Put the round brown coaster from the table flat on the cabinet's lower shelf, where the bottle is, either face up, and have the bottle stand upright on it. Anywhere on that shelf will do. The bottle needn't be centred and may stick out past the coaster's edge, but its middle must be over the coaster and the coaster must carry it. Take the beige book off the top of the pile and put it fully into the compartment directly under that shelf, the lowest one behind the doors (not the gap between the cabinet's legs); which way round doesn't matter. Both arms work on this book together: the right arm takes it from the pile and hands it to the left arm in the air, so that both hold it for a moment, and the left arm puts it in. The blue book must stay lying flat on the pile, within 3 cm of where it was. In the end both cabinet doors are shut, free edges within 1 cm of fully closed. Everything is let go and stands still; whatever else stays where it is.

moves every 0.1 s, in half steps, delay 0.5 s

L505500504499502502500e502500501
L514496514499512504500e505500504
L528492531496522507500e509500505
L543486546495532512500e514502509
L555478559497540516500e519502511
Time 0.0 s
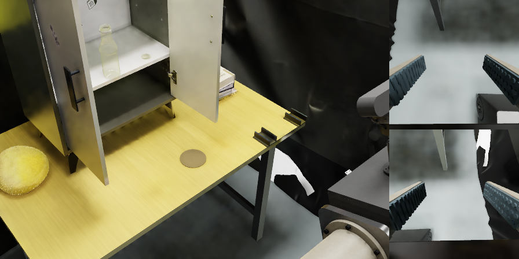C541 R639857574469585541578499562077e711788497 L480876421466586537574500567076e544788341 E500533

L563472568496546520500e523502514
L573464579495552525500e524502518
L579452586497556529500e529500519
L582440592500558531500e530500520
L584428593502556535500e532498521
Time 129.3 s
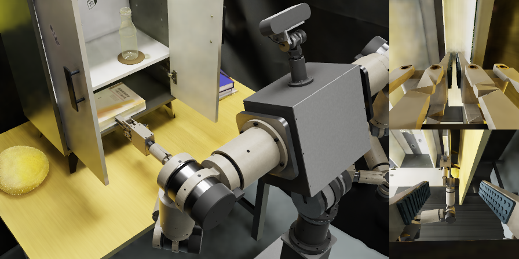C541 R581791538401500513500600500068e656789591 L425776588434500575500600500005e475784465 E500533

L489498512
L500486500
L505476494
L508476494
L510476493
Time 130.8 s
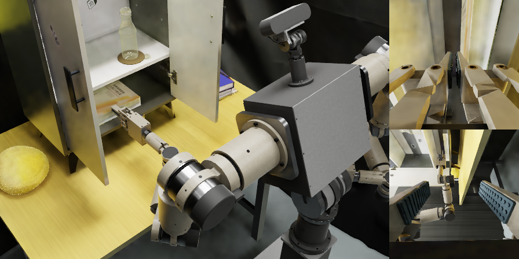C541 R581791538401500513500600500068e656789591 L424765590433500575500600500004e474783469 E500533

L500508489499498501500e501504490
L504528455497496506500e498514458
L513550412498494509500e495524417
L527562376495494512500e495524381
L547562353496498513500e495516354
L569550341499504510500e495500342
L584536339500510506500e495480339
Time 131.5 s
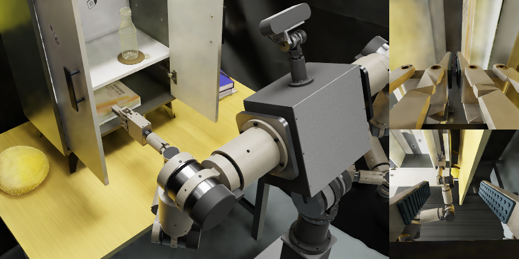C541 R581791538401500513500600500068e656789591 L424766587433499574498600500004e474784464 E500533

L589516349506512500500e493464353
L586500364507514495500e488454373
L571488389505514491500e486452400
L553486418504510490500e488458430
L531490455504506493500e494476462
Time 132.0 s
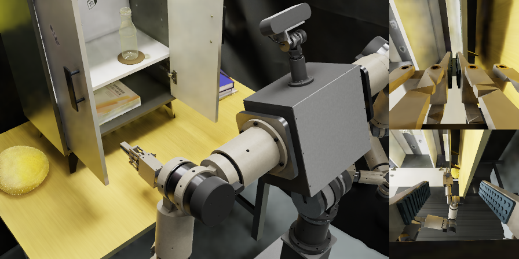C541 R581791538401500513500600500068e657789591 L440779545433492574488599500004e472785428 E500533

L511496485e497490486
hold
hold
hold
hold
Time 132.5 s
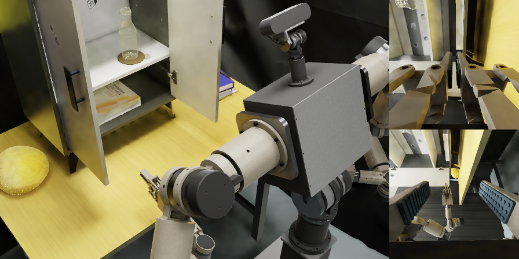C541 R581791538401500513500600500068e656789591 L455776519440491579494600507004e470776403 E500533

L497504497e494496497
L491514489497502500500e483486492
L481526480496504499500e467470483
L469536469493506499500e451458479
L459540459493506499500e438444479
L448540453493508499500e431432483
L438532452492510500500e423420489
